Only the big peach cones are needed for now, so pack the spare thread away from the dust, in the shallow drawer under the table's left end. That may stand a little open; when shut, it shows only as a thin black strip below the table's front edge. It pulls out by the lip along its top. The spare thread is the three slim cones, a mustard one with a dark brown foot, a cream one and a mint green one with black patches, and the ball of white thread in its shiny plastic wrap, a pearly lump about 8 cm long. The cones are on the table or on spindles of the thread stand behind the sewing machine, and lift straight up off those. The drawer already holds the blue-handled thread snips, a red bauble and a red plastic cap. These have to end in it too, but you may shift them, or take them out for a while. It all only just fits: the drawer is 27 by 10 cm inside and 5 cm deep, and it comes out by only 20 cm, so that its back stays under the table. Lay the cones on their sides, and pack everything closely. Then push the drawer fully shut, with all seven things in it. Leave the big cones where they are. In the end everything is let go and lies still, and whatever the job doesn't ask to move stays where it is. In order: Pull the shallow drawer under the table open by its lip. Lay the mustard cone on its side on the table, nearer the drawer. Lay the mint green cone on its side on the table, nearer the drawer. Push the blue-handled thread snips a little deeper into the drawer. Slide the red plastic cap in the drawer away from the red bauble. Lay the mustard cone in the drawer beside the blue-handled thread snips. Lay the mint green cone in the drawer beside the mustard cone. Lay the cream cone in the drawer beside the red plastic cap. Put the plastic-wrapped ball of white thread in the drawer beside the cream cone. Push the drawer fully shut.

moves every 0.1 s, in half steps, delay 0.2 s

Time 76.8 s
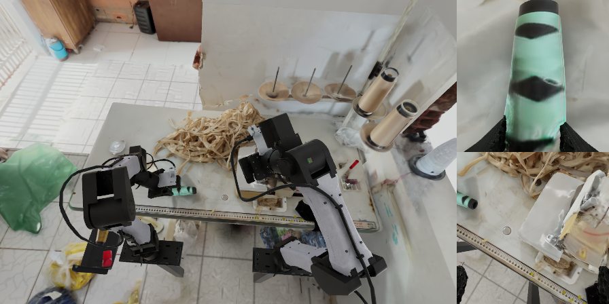C558 R525653339477587544590502544094 L451728348553584503508498400032

L439384487507470507490
L393416474512446510490
L361450462512430514490
L347476448513420516490
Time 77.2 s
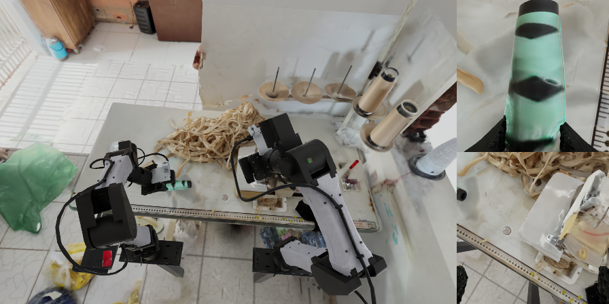C558 R525653339477587544590502544094 L445714348551585514518505402032

L348494434511420519490
L368500413508424525490
L380498403507424531490
L391498391506424538490
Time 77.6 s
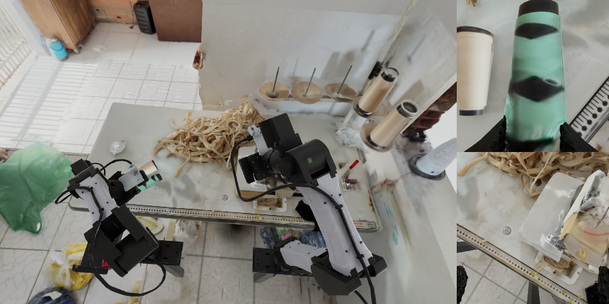C558 R525653339477587544590502544094 L417708339526585546566519427032

L394496385504424540490
L404524389497432519490
L416548395495440497490
L439574418495458468490
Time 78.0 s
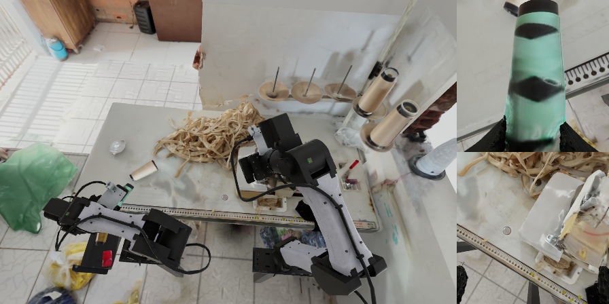C558 R525653339477587544590502544094 L401707320488584554588534466032

L456588438497472454490
L467588454500484449490
L467582456501486451490
L459562458499488466490
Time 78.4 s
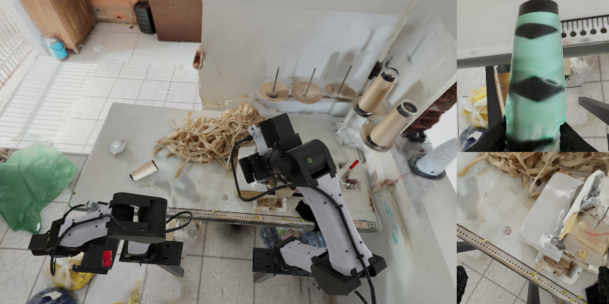C558 R525653339477587544590502544094 L396720310499586552599510486032

L458550460496492474490
L467530469494498489490
L474520474491500497490
L478510477491502505490
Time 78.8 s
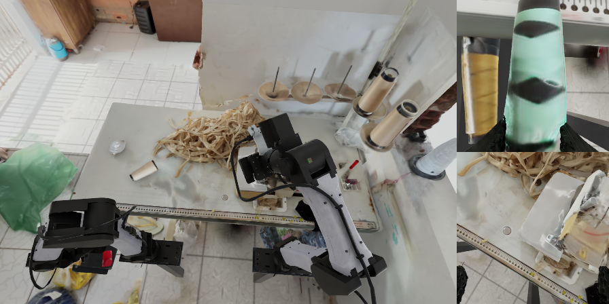C558 R525653339477587544590502544094 L395730307517581556599484494032

L481510479491502505490
L481510479491502505490
L481510479491502505490
L483508480492502503490
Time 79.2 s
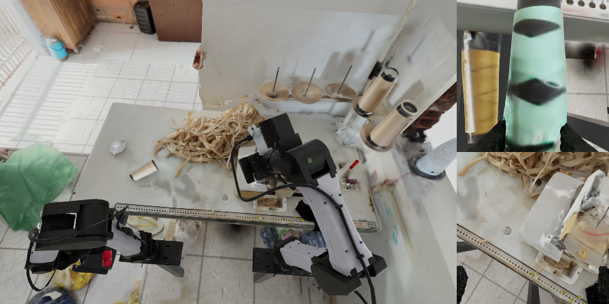C558 R525653339477587544590502544094 L394731306517581556598483494032

L492506487494502501490
L499502494
L504502497
L504502497
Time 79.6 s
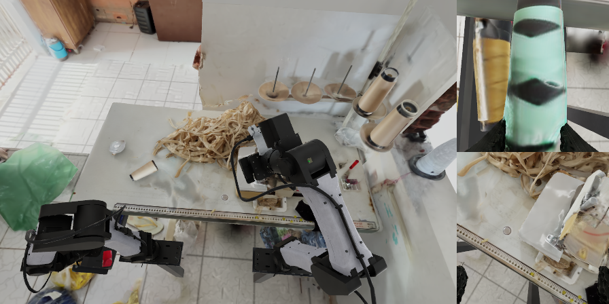C558 R525653339477587544590502544094 L391732304515583553599485494032

L504502499
L504502499
L504500499
L504500499
L504500499
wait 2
L500522500498502500490
L496544499498502502490
L496562499
L496572499497500507490
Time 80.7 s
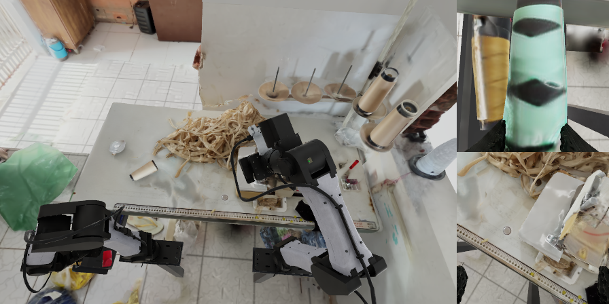C558 R525653339477587544590502544094 L392733303517583553598483494032

L499564506499498506490
L500552512503498506490
L498538527505496505490
L500530540507494503490
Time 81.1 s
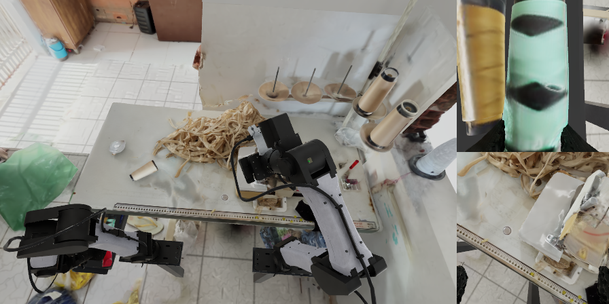C558 R525653339477587544590502544094 L392743302518585549598483493032

L504518556506494501490
L504508564508492499490
L502502570510490499490
L503498572512490498490
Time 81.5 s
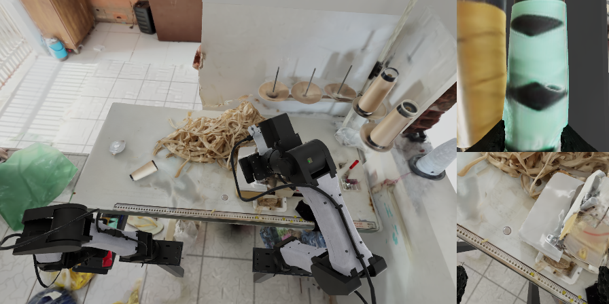C558 R525653339477587544590502544094 L391748306517587546598485491032

L503494572512488500490
L502492570514488500490
L504490564514490500490
L501486561516492502490
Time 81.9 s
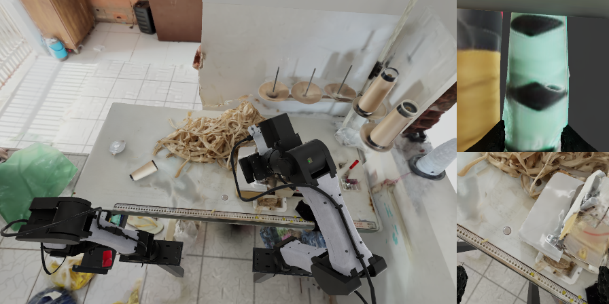C558 R525653339477587544590502544094 L392750314519588544598484491032

L501486546516492502490
L501484536516492502490
L502484526516492502490
L504484526516494502490
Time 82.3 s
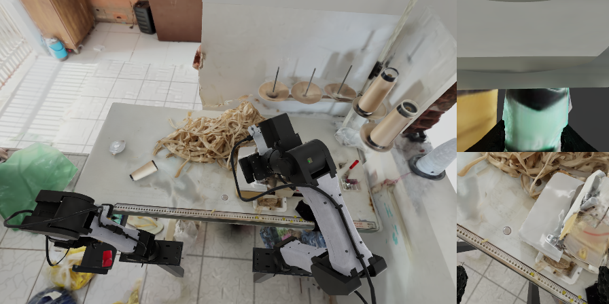C558 R525653339477587544590502544094 L392751318518588544598484492032

L504484526516496502490
L504482526516496502490
L501482522514496502490
L499486518510498502490
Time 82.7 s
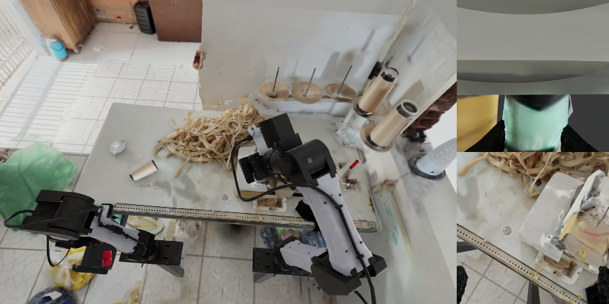C558 R525653339477587544590502544094 L393750319518587546598483494032

L500492512508498501490
L501496506
hold
hold
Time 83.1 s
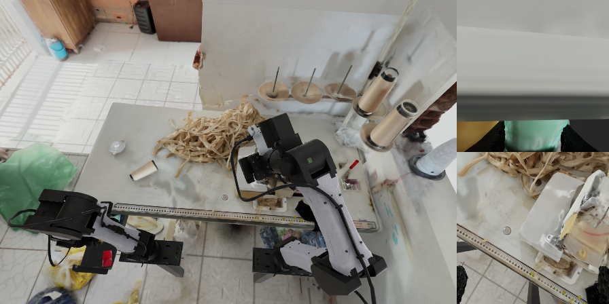C558 R525653339477587544590502544094 L392749321516585551599485494032

hold
hold
L500502498498500500514
L502502498498500500507
L502502498498500500506
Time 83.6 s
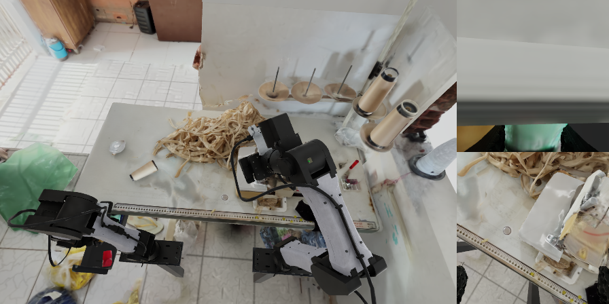C558 R525653339477587544590502544094 L393748322516584552599485494032

hold
hold
hold
hold
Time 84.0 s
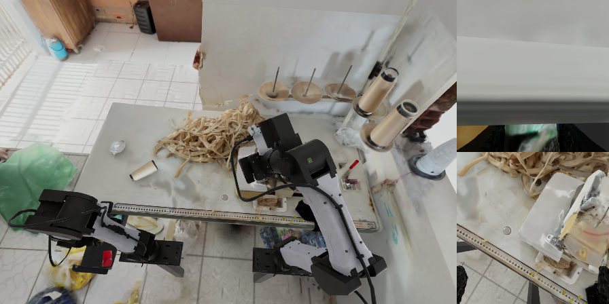C558 R525653339477587544590502544094 L393748322516584552599485494039

L501484492498502498500
L504468487497502496500
L506452483497502494500
L507446477497504492500
L504440459488506500500
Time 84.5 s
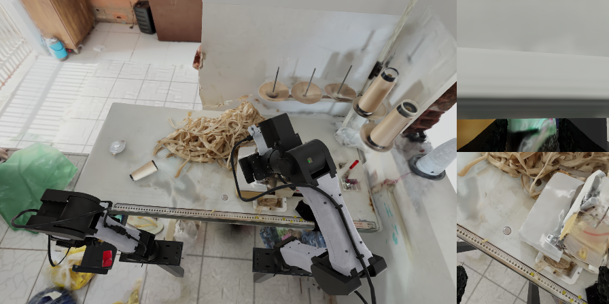C558 R525653339477587544590502544094 L393746321515584552599486494039

L506434443479508505500
L496442408467510511475
L486452377457512512475
L483470373457508510486
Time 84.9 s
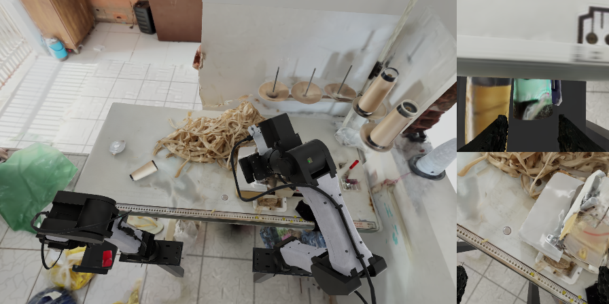C558 R525653339477587544590502544094 L391737316510587548600491496034

L487478385461508508500
L499484425472510502500
L502488457482510499500
L505490479489510496500
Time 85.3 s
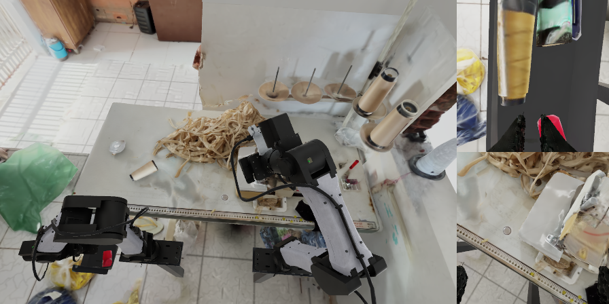C558 R525653339477587544590502544094 L386732298500595531600500499014

L506492485493508495500
L502490488493506495500
L500490488493506497500
L500492490495504497500
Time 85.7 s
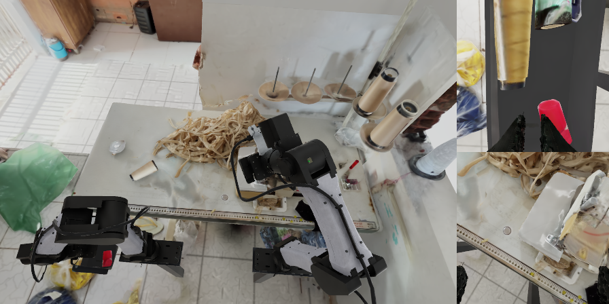C558 R525653339477587544590502544094 L386732297501596528600500496014

L505498493
L506500497
L504502499
hold
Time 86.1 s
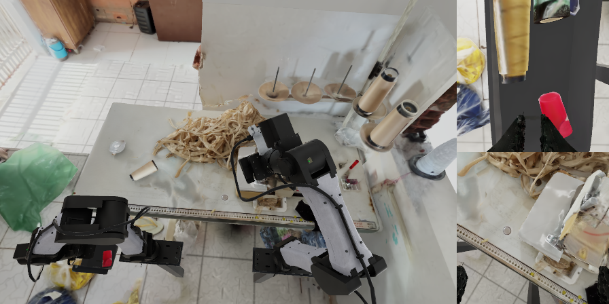C558 R525653339477587544590502544094 L386730295503596526600499494014

hold
hold
L486530490500500502486
L472558478499502506486
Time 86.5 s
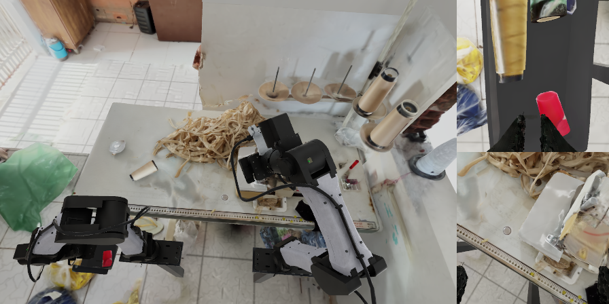C558 R525653339477587544590502544094 L386730295503596526600499494014

L470578476499500506500
L471584480498502510500
L480582489500502510500
L489580494500502510500
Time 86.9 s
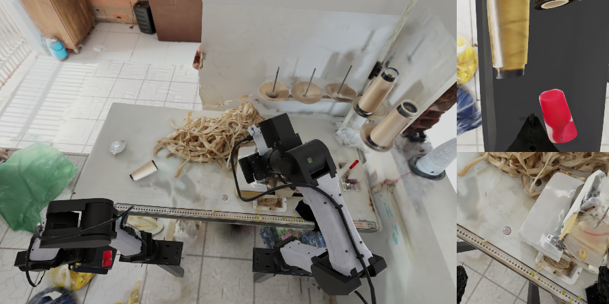C558 R525653339477587544590502544094 L385737293506596527600496495000

L503566495499502508500
L514554498499502508500
L524536496499500506500
L532526497
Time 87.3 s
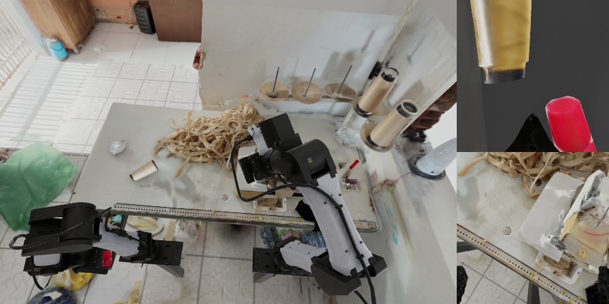C558 R525653339477587544590502544094 L385748292506596527600496494000

L526518498
L514512500
L500506500499502508500
L498504500499500508500
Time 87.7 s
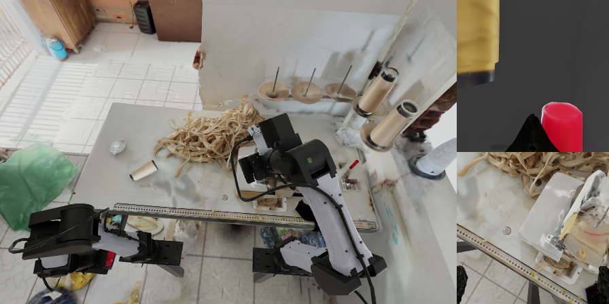C558 R525653339477587544590502544094 L390751291506596527600495494000

L500504500499500506500
hold
hold
hold
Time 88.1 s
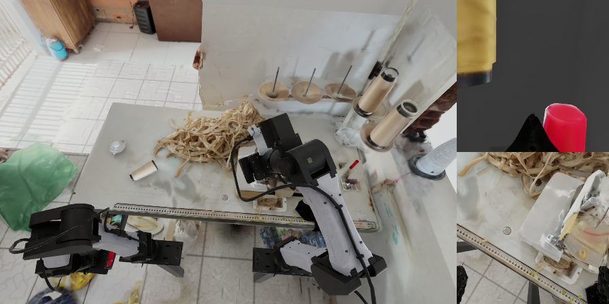C558 R525653339477587544590502544094 L390751291504596527600497494000

hold
hold
hold
hold
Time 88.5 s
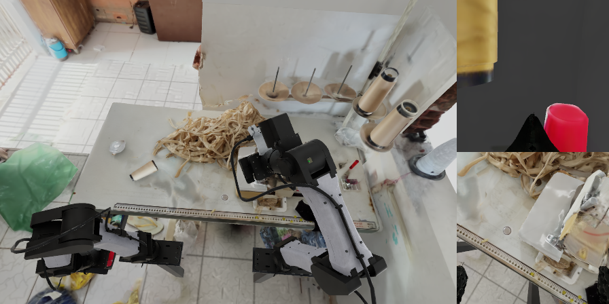C558 R525653339477587544590502544094 L390751291503596527600498494000

L505476503501500496500
L509450507501500492500
L510408511503500491500
L510376513502500490500
L510358523504502501540
L518356536507506509540
